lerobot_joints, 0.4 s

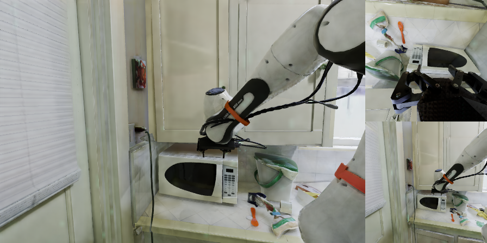R joints -20 -15 11 -140 -26 150 52, 544 -117 305, 38 -33 -86, 66 75 0, 89. Camera -71 434 560, 85 -52 -10, -53 -85 -1
{"j1.pos": -19.5, "j2.pos": -15.3, "j3.pos": 10.6, "j4.pos": -139.6, "j5.pos": -25.5, "j6.pos": 149.8, "j7.pos": 51.8, "grip.pos": 100}

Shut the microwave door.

{"j1.pos": -19.6, "j2.pos": -14.4, "j3.pos": 10.6, "j4.pos": -138.9, "j5.pos": -25.7, "j6.pos": 149.9, "j7.pos": 52.0, "grip.pos": 100}
